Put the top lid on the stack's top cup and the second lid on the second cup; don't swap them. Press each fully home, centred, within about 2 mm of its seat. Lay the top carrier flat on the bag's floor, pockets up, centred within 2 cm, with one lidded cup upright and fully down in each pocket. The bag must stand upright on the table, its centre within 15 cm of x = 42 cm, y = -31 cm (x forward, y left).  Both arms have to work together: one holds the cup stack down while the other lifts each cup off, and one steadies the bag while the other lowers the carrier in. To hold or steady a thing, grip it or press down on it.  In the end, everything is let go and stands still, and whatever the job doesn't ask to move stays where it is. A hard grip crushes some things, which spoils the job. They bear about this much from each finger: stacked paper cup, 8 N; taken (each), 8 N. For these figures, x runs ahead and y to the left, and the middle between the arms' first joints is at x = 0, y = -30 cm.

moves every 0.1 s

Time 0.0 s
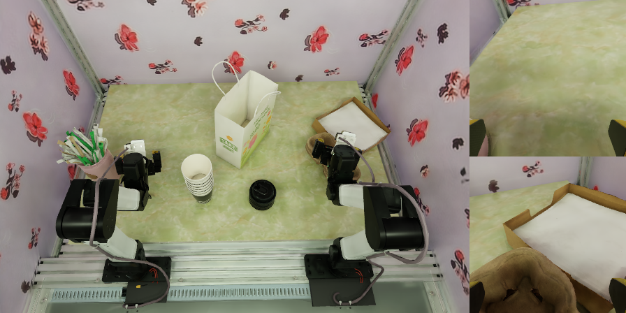C559 R589711392526540588596499472093 L414718383473546585596516522093

R499500501496498499500 L507494505500503496500
R498500501491496498500 L514488510500506491500
R496497502485493497500 L524478517500509486500
R496488504484490497500 L531464524503512481500
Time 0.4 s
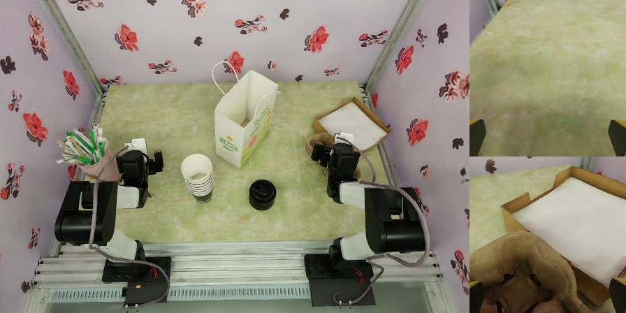C559 R588713392524549584597494475093 L417717385480550584598510518093

R497485505488491497500 L527467520503510483500
R496490499485490497489 L530470515500511482489
R494496494481489497489 L533473512497513480489
R495494495484490498493 L529474510498511483494
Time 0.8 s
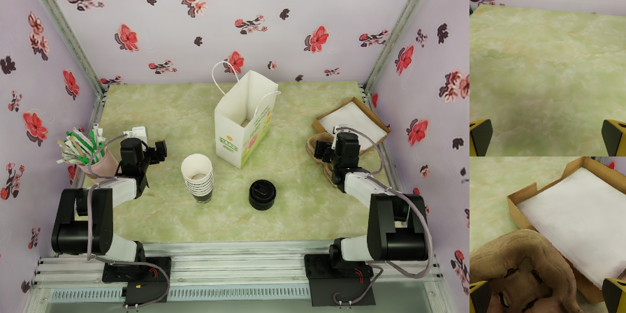C559 R588712393519561577598489484082 L423709390496552585599494509083

R496488495485490498492 L532466511499512482491
R495489492483489498493 L534464510498513480492
R496489493485491499500 L530468509498512483495
R496488493484490499493 L531462509499513482491
